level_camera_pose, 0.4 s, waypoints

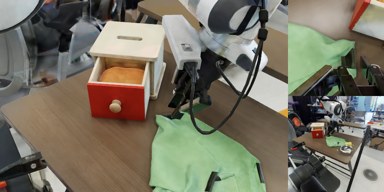R 66 500 634, -43 90 4, -19 -14 97, 30. Camera 527, 0 59 80, 100 0 0
R517625409457590504481486597030

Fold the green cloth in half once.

R517626409460591505481486597030
